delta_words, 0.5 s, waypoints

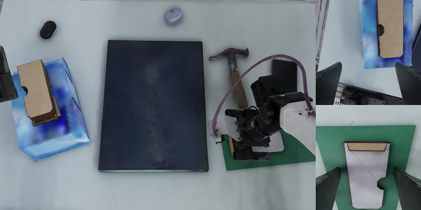R 240 860 253, -33 94 -4, -9 1 100, 83. L -342 598 281, -16 80 58, 96 1 26, 84. Camera 880, 0 92 39, 100 0 0

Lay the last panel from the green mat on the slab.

R open 1 L left 8 up 10 near 3 tipaway 3 cw 3 tipleft 1 close 1
